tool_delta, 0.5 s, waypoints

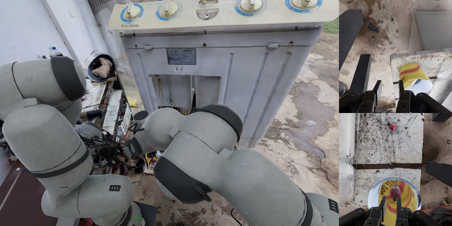R -190 845 480, 0 100 -1, -17 -1 -99, 20. L -357 812 431, 51 86 -1, 21 -11 97, 32. Camera 967, -9 72 69, 99 12 0

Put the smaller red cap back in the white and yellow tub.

R592495519501500496504 L500500500500500500501
